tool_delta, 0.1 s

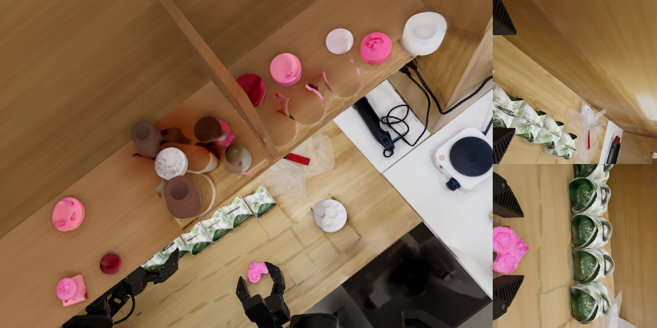R -254 1283 45, -40 60 69, 87 2 49, 74. L -482 1180 136, 36 57 73, 90 0 -44, 108. Camera 1309, -20 94 26, 98 21 0

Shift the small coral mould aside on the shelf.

R540492476506502496501
